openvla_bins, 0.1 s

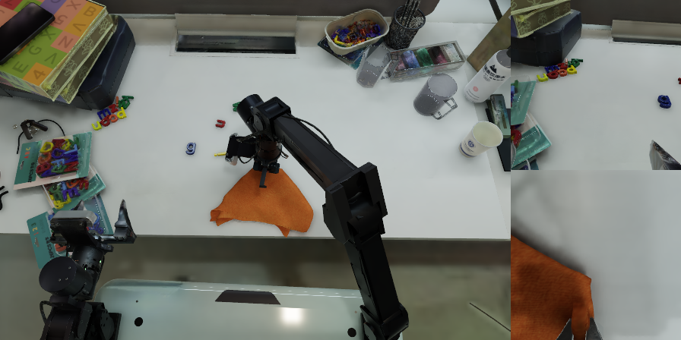R 31 -8 926, 0 39 92, 18 -90 39, 9. L -328 77 774, 1 -84 55, 100 -1 -4, 88. Camera 868, 0 -39 -92

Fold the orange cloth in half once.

128 127 128 128 127 129 0 128 128 128 128 128 128 255
